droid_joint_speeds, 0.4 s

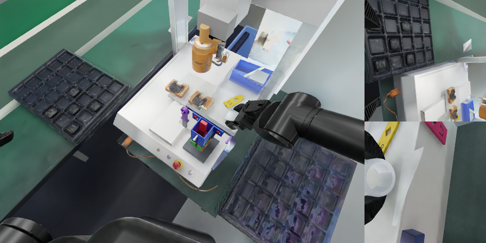R joints 70 -147 -51 -95 104 -29 -6, 552 -112 35, 36 32 -87, -91 31 -26, 51. L joints 25 34 74 -122 3 50 -96, 262 550 204, 71 -38 -58, -47 -88 1, 94. Camera 160 -9 711, 42 12 -90, 26 -96 0

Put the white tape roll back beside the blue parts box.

[-0.06, 0.02, -0.01, -0.04, -0.03, -0.04, -0.02, 0.56, 0.00, 0.00, 0.00, 0.00, 0.00, 0.00, 0.00, 0.00]
